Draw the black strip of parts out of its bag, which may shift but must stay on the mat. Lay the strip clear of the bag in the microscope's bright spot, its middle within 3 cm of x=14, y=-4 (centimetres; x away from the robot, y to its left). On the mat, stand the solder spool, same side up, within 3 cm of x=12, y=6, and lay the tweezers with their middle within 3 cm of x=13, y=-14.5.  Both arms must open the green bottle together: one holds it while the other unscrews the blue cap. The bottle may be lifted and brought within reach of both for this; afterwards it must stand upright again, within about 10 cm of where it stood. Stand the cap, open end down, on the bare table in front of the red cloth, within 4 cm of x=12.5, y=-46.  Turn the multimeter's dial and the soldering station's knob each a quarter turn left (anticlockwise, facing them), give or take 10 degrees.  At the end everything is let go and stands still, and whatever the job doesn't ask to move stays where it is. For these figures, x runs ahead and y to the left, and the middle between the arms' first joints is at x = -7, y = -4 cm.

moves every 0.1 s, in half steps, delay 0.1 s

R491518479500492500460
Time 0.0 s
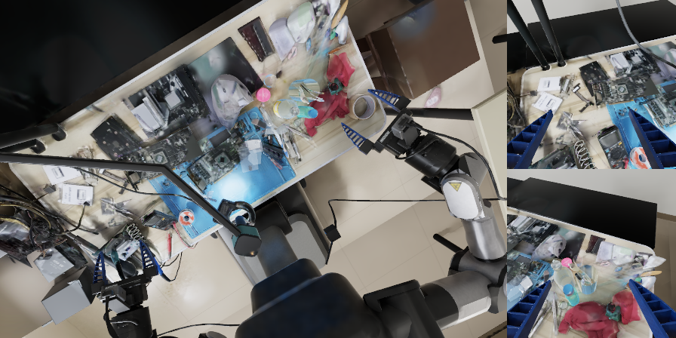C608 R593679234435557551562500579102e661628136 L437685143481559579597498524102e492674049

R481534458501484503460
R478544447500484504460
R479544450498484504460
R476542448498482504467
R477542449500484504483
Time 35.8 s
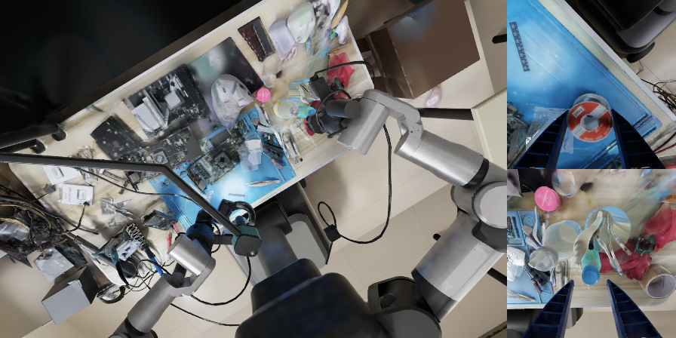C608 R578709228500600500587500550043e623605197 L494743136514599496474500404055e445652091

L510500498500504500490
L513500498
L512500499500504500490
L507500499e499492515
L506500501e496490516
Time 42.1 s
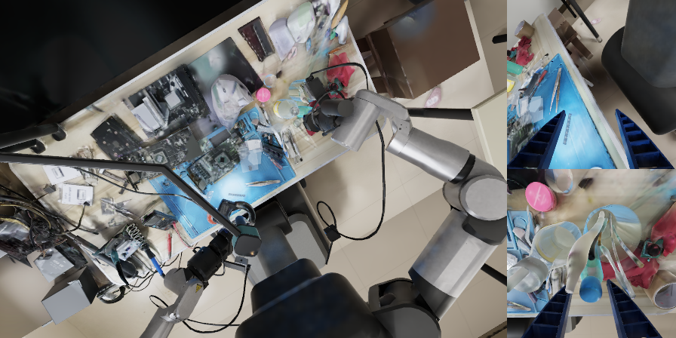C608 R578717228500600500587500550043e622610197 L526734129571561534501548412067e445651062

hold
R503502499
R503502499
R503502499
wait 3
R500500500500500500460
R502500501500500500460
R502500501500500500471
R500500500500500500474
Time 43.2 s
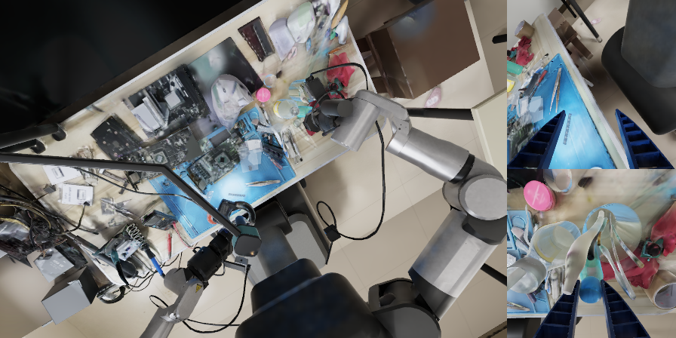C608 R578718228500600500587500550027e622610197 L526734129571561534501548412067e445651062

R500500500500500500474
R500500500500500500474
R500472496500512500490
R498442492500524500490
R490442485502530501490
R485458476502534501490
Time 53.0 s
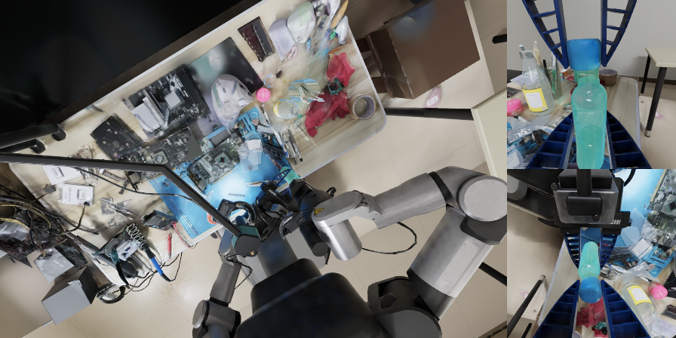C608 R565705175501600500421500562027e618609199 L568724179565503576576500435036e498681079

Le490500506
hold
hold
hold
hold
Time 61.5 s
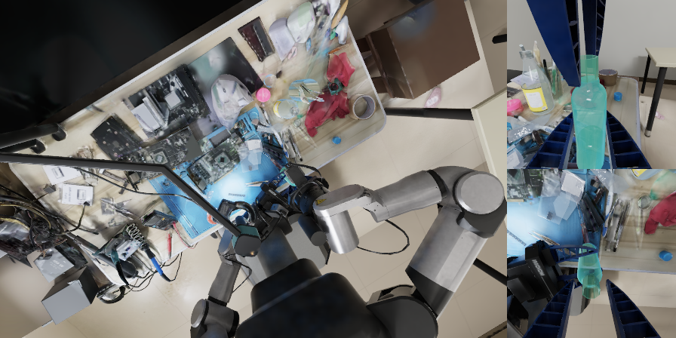C608 R565708175500600500582500558041e623618196 L568724179564503576576500436036e497681080

hold
hold
hold
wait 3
R499500502500502500460
R499500502500502500460
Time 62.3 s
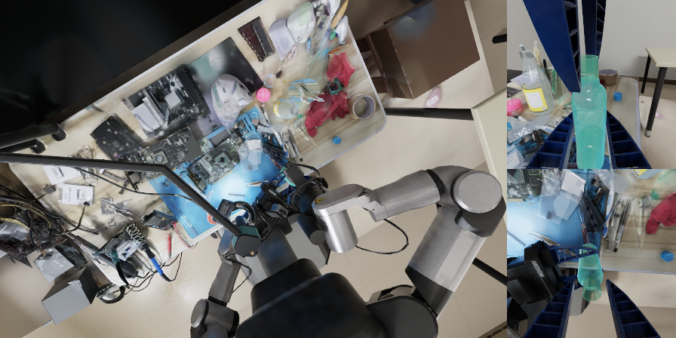C608 R565708175500600500582500557034e623619196 L568724179564503576576500436036e497681080

R500500500500500500473
R500500500500500500480
R500500500500500500480
R500500500500500500480
L500500500500500500527
L500500500500500500527
L500500500500500500522
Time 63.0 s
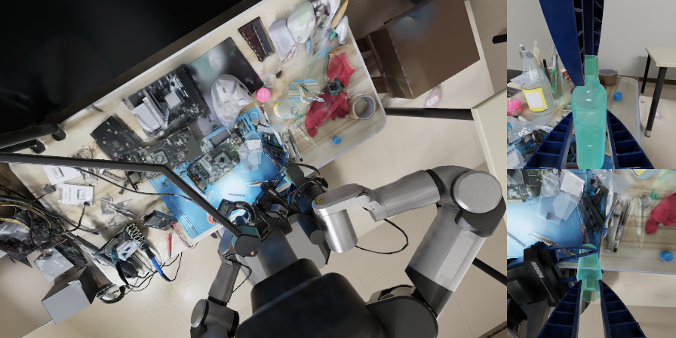C608 R565708175500600500582500557021e623618196 L568724179564503576576500436048e497681080

hold
hold
hold
R515496524
R530492546
R533492565
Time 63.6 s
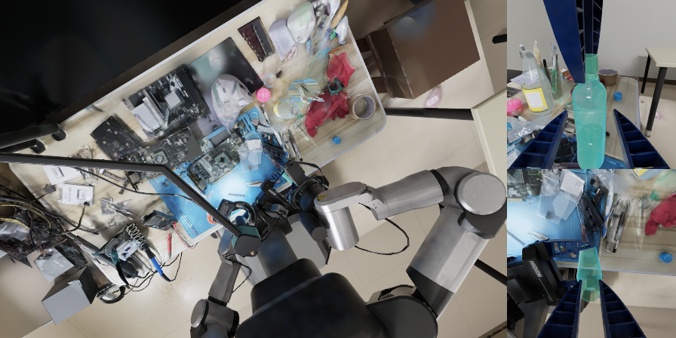C608 R567708177500600499581500558021e625617195 L568724179564503576576500436061e497681080

R528496567503506499490
R520498569502508501490
R518498569500506500490
R516498572503506499490
R513500573503506499490
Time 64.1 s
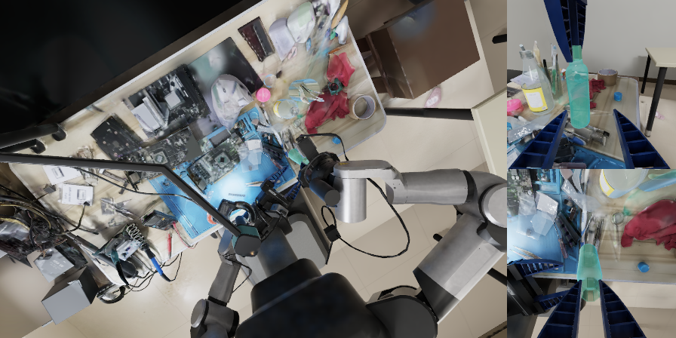C608 R572708192500600499583500556021e631611193 L568724179564503576576500436061e497681080

R511498572500506500490
R511498572502508501490
R511498572502506501490
R512498570500506500490
R510500571503506499490
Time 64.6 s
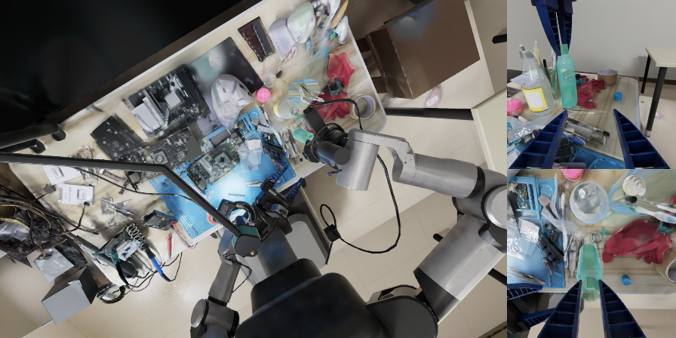C608 R576708211500600499585500553021e631610193 L568724179564503576576500436061e497681080

R510500566503506499490e491518504
R506500540e495516502
R505510530
R506518531
R504516527
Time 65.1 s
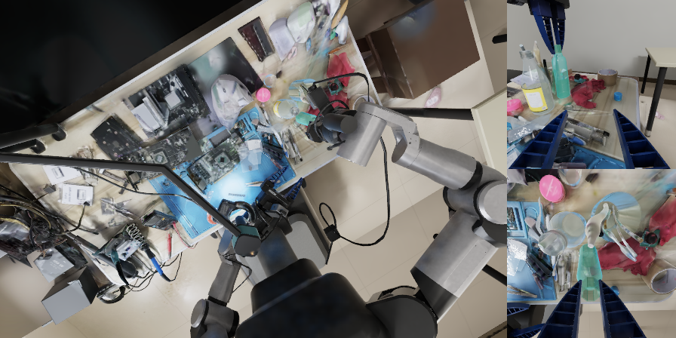C608 R578709223501600501586499551021e628613194 L568724179564503576576500436061e497681080

R504518514
R503522506
R504522505
R503514504
R503510504
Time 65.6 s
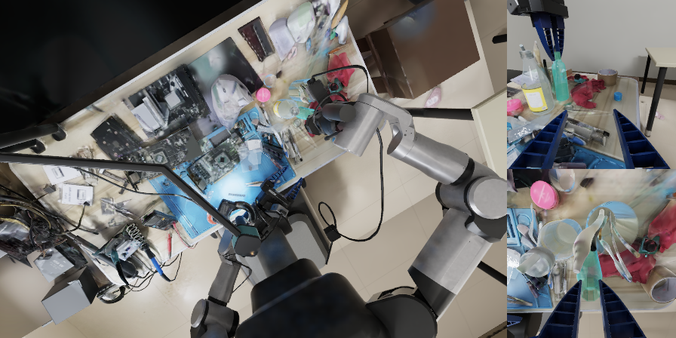C608 R578714226500600500586499550021e627616195 L568724179564503576576500436061e497681080

R503510504
R502512501
R502512501
R504512502
R504510502
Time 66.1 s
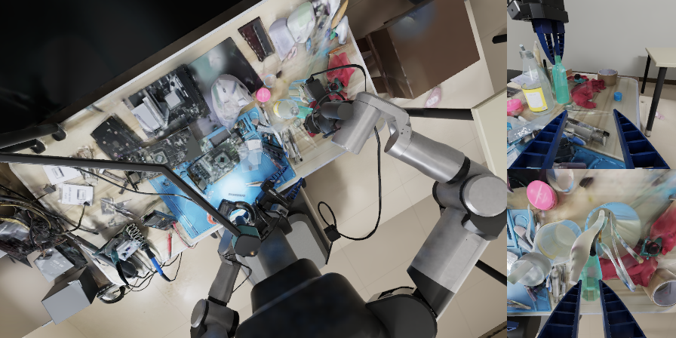C608 R578716227500600500586499550021e626618195 L568724179564503576576500436061e497681080

R502506501
hold
hold
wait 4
R500502500496502498490
R501502498496502495490
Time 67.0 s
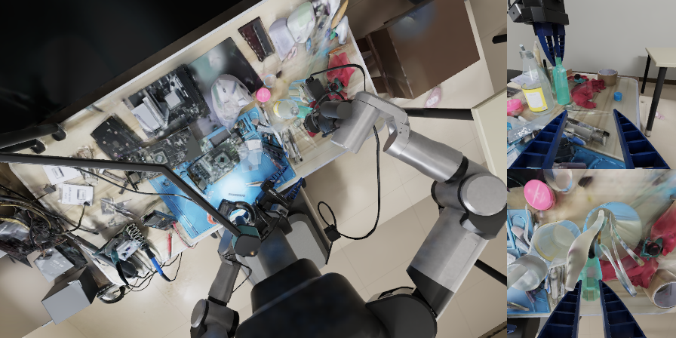C608 R579718227501600500587499550021e625618195 L568724179564503576576500436061e497681080

R497502496496500495490
R497502496494500494490
hold
hold
hold
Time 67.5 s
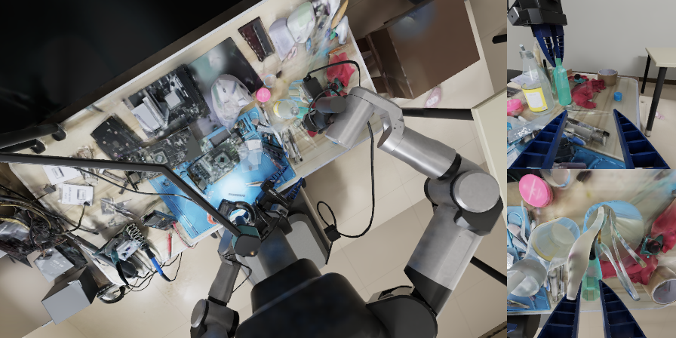C608 R578718227504600497587498550021e622620196 L568724179564503576576500436061e497681080

hold
R501500498498500499520
R501500498498500499520
R500480500500500500515
R500458500
R505442496
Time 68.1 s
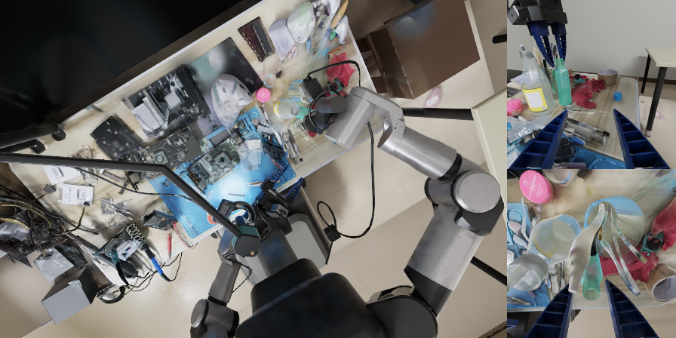C608 R579716226505600496587498550039e623618196 L568724179564503576576500436061e497681080

R508438489
R515438476
R521438466
R514462478
R505486496
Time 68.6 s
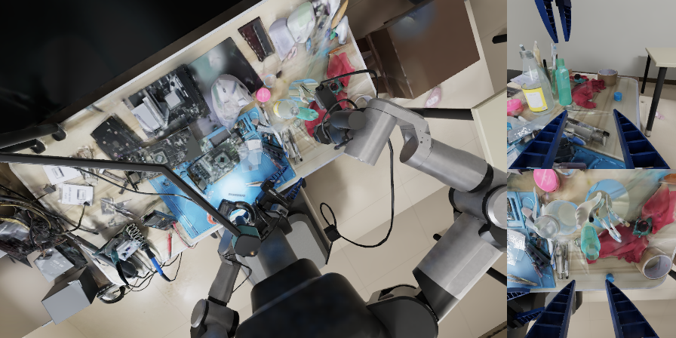C608 R582702220505600496587498550039e630609193 L568724179564503576576500436061e497681080

hold
R501496503
R501496503
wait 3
L498506495499502502500e495500497
L493520478497508510500e478498490
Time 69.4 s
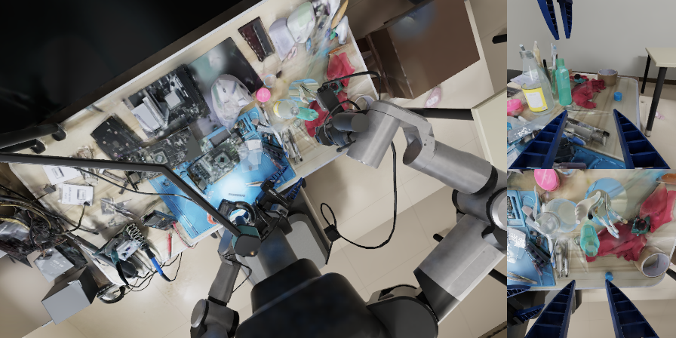C608 R582701220505600496587498550039e631608193 L568724178565504576576500435061e495681079

L482536457493514521500e452496479
L467548439490516531500e430490469
L450556423489518537500e414482465
L435556410487516541500e404470460
L418546408488512544500e398458457
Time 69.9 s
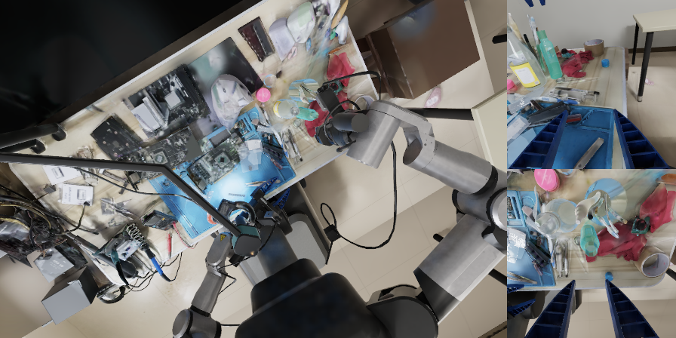C608 R582701220505600496587498550039e631608193 L559736164570527567566511426061e481677073

L407528407491508543500e398446457
L399506414495502538500e400436458
L398488423496496532500e411428459
L407470437499492527500e419424468
L418454449504494522500e433426473
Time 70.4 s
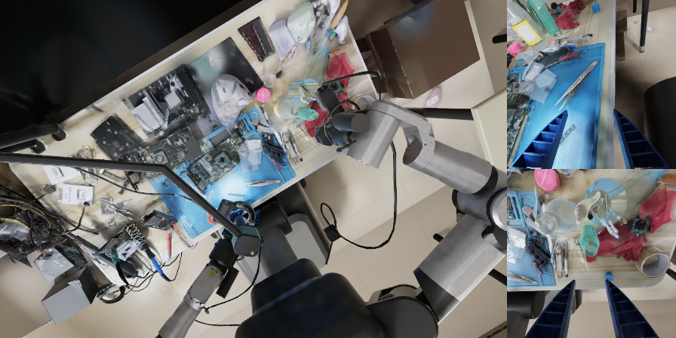C608 R582701220505600496587498550039e631608193 L533740143556554563559528424061e457663062

L434450462503492515500e450434475
L452458474502492508500e466448484
L476472485503494504500e480470491
L491488495e493488496
L501496498
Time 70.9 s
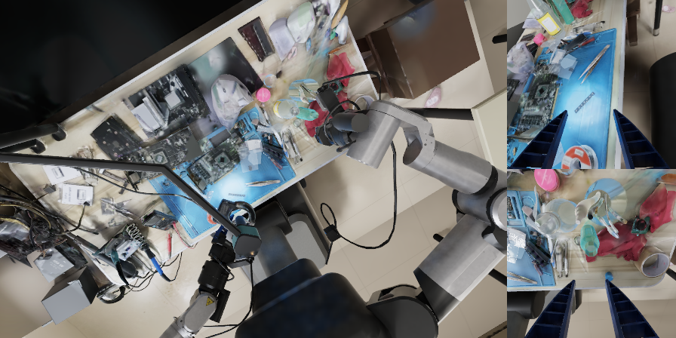C608 R582701220505600496587498550039e631608193 L520730136545558568560536429061e446650058

hold
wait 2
L494498508498494499500e500500500
L471494530498476495500e506506492
L441486555497452489500e517514482
L411484564494432486500e525518475
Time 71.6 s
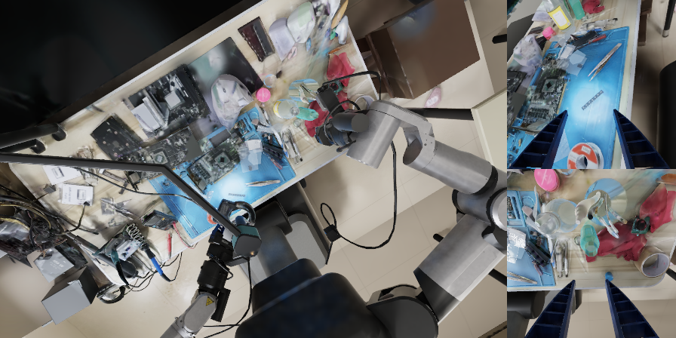C608 R582701220505600496587498550039e631608193 L517730139541558571566534434061e446650057

L383488553492418482500e533522468
L361496527489410483500e539520462
L350506497487404482500e541518461
L354512463484406483500e541516461
L371518436483414484500e540510460
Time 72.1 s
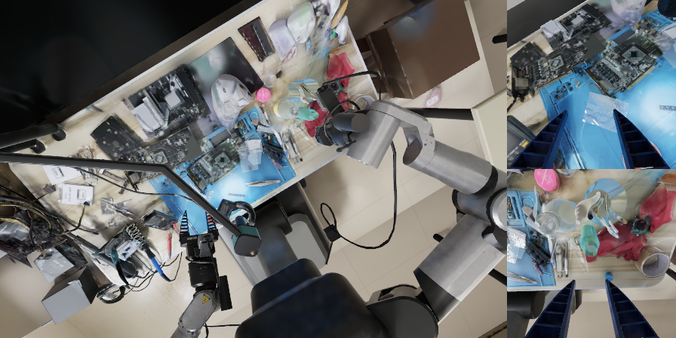C608 R582701220505600496587498550039e631608193 L481728147484563576598517506061e455655048

L397518425485428485500e535506464
L429514430488446489500e529502472
L459506453492466494500e518502483
L487502482496486498500e508502493
hold
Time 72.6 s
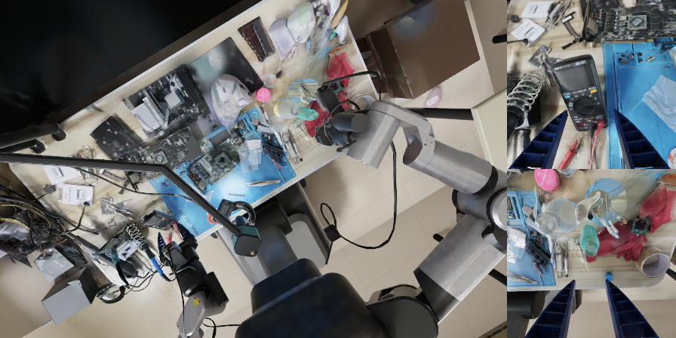C608 R582701220505600496587498550039e631608193 L460732132458573553585512551061e462656041

hold
hold
hold
L496504503495508504482
L492508502492516511482
L488512501491516513490
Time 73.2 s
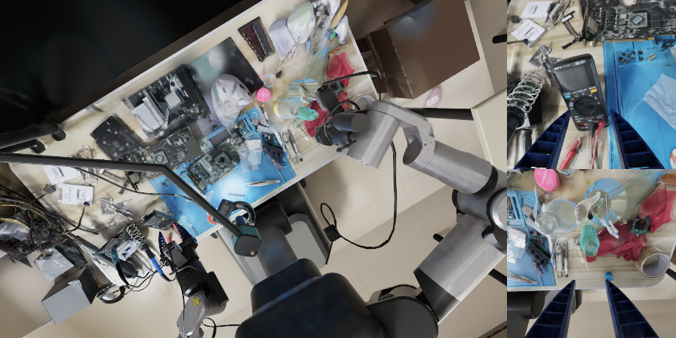C608 R582701220505600496587498550039e631608193 L460732132458574553586515548050e462656042

L493508501494510508500
L494506503494510506500
L493508501494512508500
L493508501493512510500
L493508501493512510500
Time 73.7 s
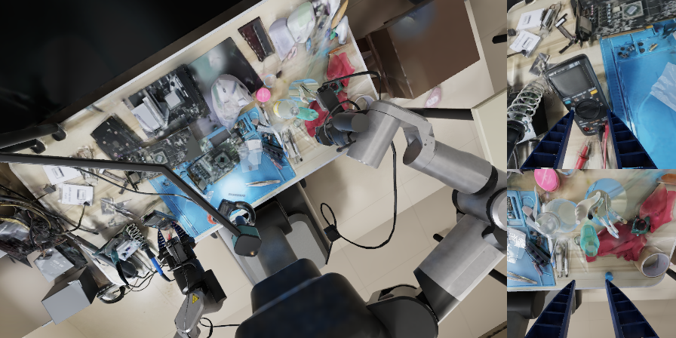C608 R582701220505600496587498550039e631608193 L458734133458573553589525537044e459656044

L493506501494508506500
L493506501495506504500
L495506502495506504500
L495508502495504504500
L494508503497504505500
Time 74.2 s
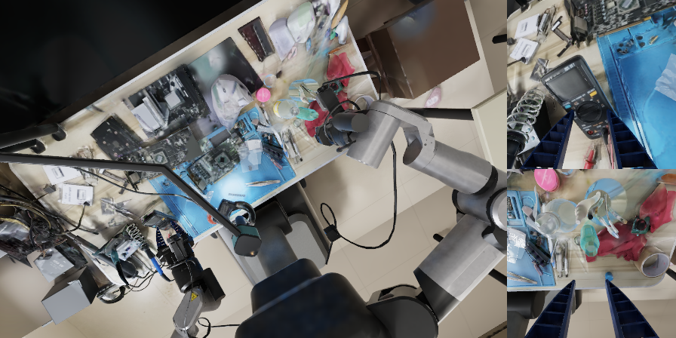C608 R582701220505600496587498550039e631608193 L457735133457574553590531530044e458656045

L495508502
L496504503
L495502504
L495502504
L495502504
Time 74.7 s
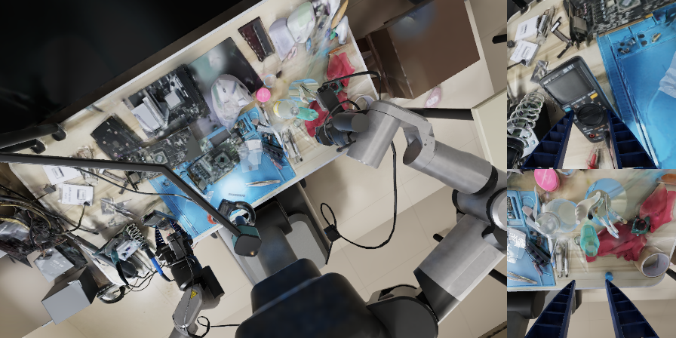C608 R582701220505600496587498550039e631608193 L456736134457573553590533528044e458656046

L496500503
hold
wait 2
L497502501498502499495
L497502501498500499495
L496500500499500502492
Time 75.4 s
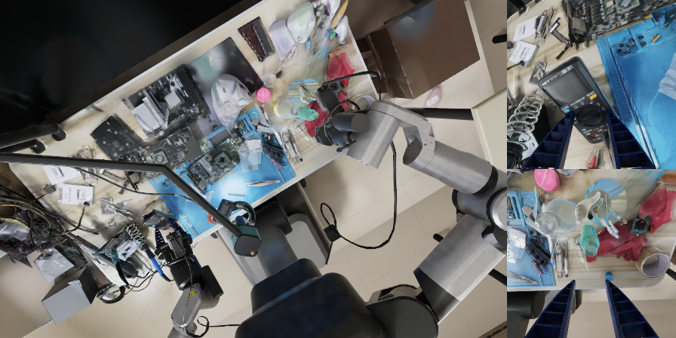C608 R582701220505600496587498550039e631608193 L456736135458574553590532528041e457656047

L497500501499500502492
L497502501500500500492
L500502500500500500492
L500502500500500500495
L500502500500500500495
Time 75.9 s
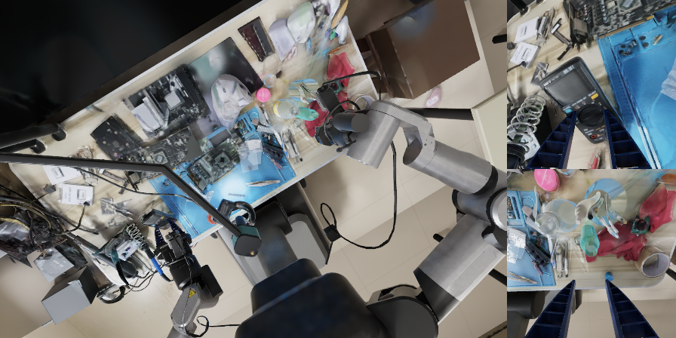C608 R582701220505600496587498550039e631608193 L455736135457573553590533528036e457656047

L500502500500500500506
hold
L500502500506488492500
L500502500511478483500
L501502498515476481500
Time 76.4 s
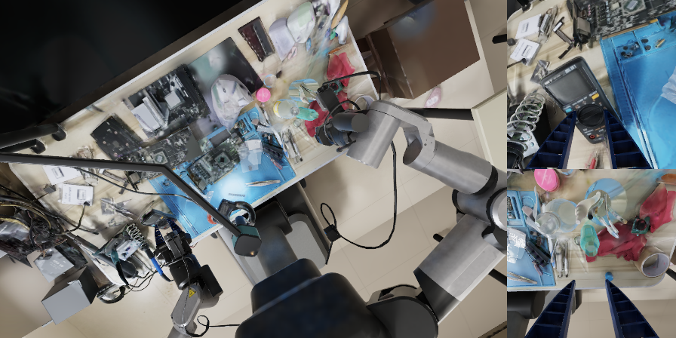C608 R582701220505600496587498550039e631608193 L455736135457573553590529534036e458657047

L501502498515474481500
L502502496514474482500
L501502498515474481500
L501502498515476481500
L501502498515476481500
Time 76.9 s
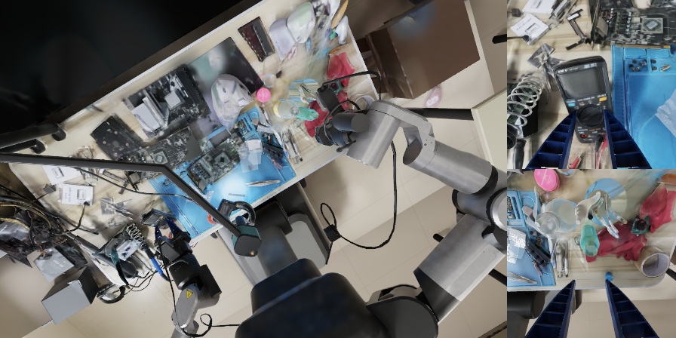C608 R582701220505600496587498550039e631608193 L455736135457573553582507557036e462658044

L502502496515474481500
L502502496512474482500
L501502498512474482500
L501502498515474481500
L502502496515474481500
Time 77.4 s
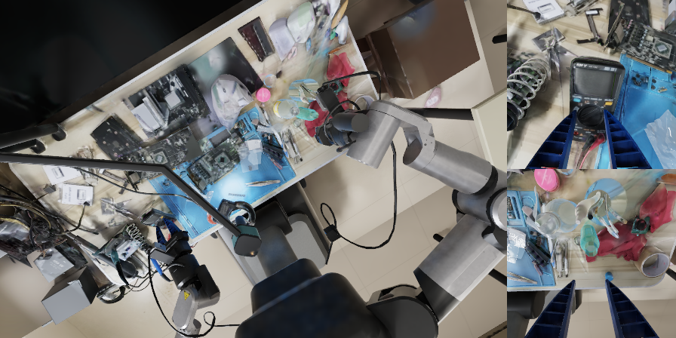C608 R582701220505600496587498550039e631608193 L455736135457573553565485574036e467660041

L502502496515474481500
L501502498515474481500
L503502499515474481500
L503502499515474481500
L501502498515474481500
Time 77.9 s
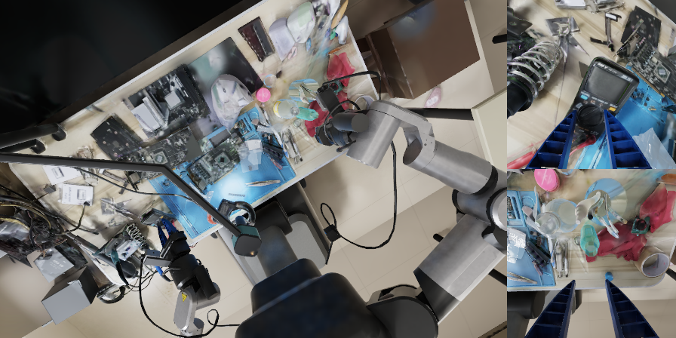C608 R582701220505600496587498550039e631608193 L455736135457573553544466583036e473661039

L501502498515476481500
L504502497515476481500
L504502497515474481500
L501502498515474481500
L501502498515474481500
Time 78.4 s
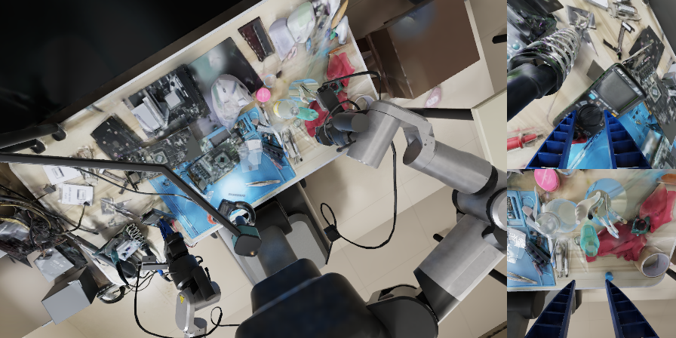C608 R582701220505600496587498550039e631608193 L455736135457573553514447584036e480663037

L503502499513474480500
L503502499507486488500
L502502496
L504502497
L504502497
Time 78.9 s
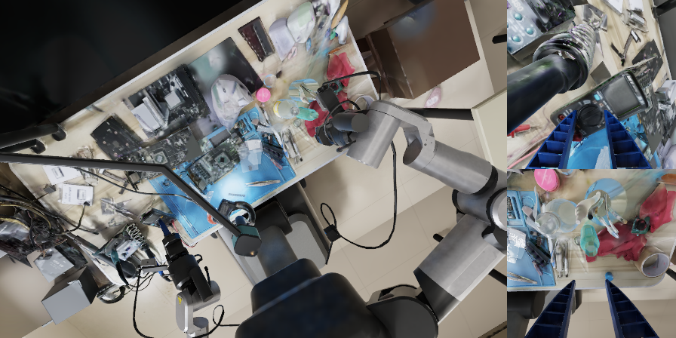C608 R582701220505600496587498550039e631608193 L455736135457573553497441580036e484664036

L504502497
L504502497
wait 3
L501502498500500500514
L501502498500500500506
L505468503496502500500
L509436505492506498500
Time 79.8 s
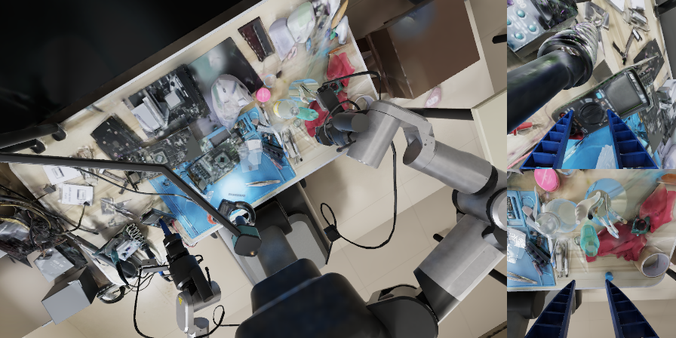C608 R582701220505600496587498550039e631608193 L456736134458575552497442581044e482664037

L491416538487516495500
L469414563479522493500
L452400581482522495500
L450398576482522495500
L441396550491516491500
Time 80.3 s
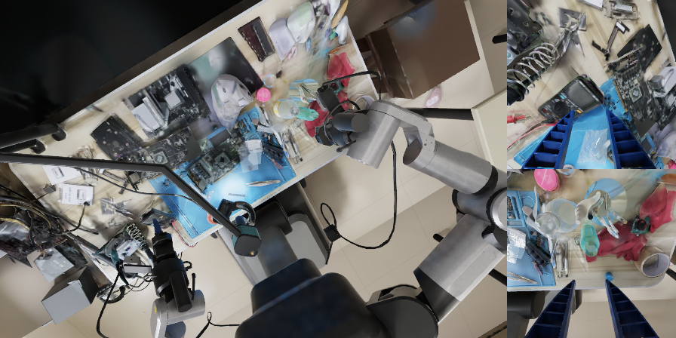C608 R582701220505600496587498550039e631608193 L452717144472587541506458591042e462661049

L431394527499510486500
L424404489506504480500
L422408472514498478500
L421418453512494477500
L423416454512494477500
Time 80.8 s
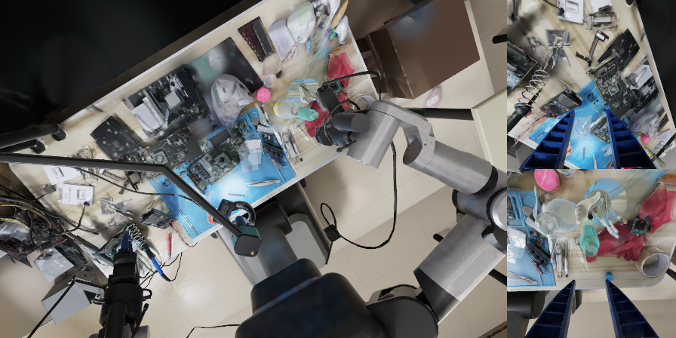C608 R582701220505600496587498550039e631608193 L438694144493589545505455589042e448648051

L423416454512494477500
L425418453513494475500
L427418454513494475500
L427418454513494475500
L428416457513494475500
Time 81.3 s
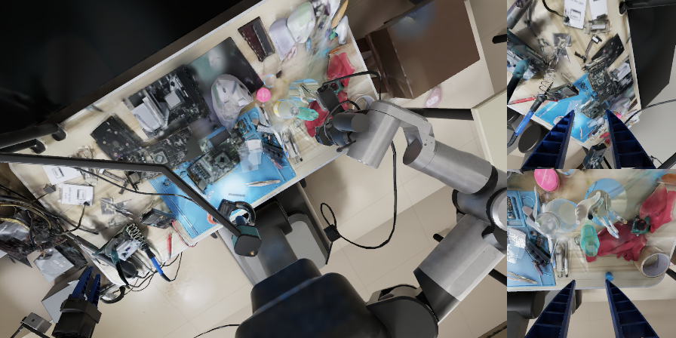C608 R582701220505600496587498550039e631608193 L421673131513583554490447584042e446638045

L430414458513494475500
L458446477509496487500e482450499
L484480496e495470493
L497504496
hold
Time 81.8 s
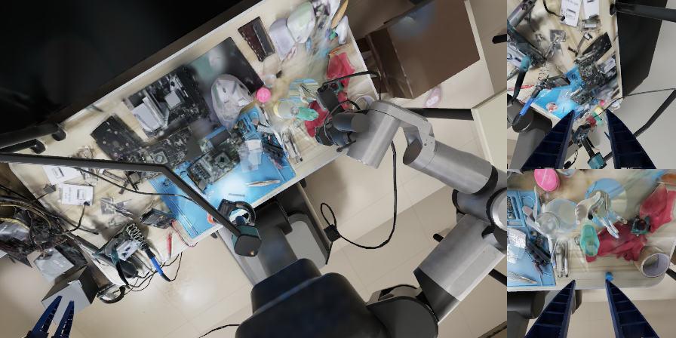C608 R582701220505600496587498550039e631608193 L410660125522576560481443580042e442629046

hold
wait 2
L495518497498498499500e501504498
L489572492490488497500e510514490
L490642476481478492500e523530478
L506694455476474489500e535540469
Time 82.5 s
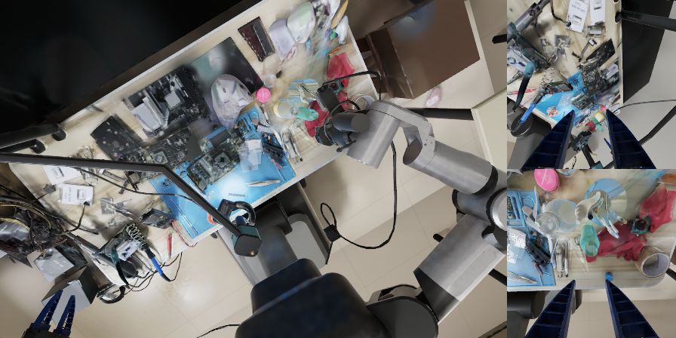C608 R582701220505600496587498550039e631608193 L408666124520578560477444580042e442630045

L525720432472474492500e545544463
L546720414472478492500e551540459
L562694410476482494500e549532463
L563648420480488496500e544522469
L551588448488494496500e528514481
